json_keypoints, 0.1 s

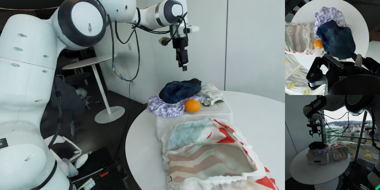R 692 181 342, -1 -2 -100, 50 87 -3, 88. Camera 188 -392 556, 36 85 -40, 87 -46 -20
{"arm": {"points": [693.6, 183.6, 461.7, 664.9, 134.0, 343.2, 718.6, 227.7, 340.3]}}

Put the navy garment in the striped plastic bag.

{"arm": {"points": [695.8, 173.9, 412.7, 660.2, 133.1, 292.7, 730.5, 215.1, 292.7]}}
